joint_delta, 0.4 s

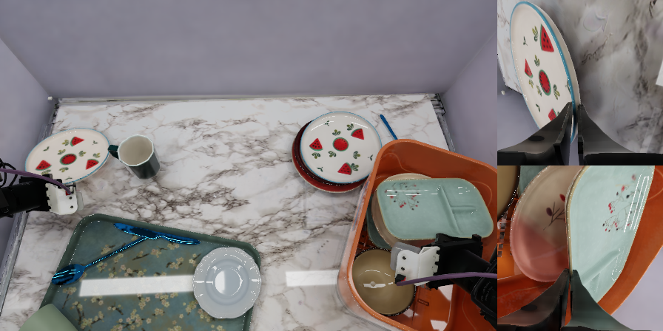R joints -18 65 46 -34 -21 -105, 310 -370 151, 65 17 -74, 75 2 66, 3. L joints 24 117 84 -30 36 110, 475 448 62, 56 -37 -74, -81 -4 -59, 6. Camera 159 -2 772, 45 -1 -89, -1 -100 0

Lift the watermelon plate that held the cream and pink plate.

R491504472529487499497 L488476523513499502494
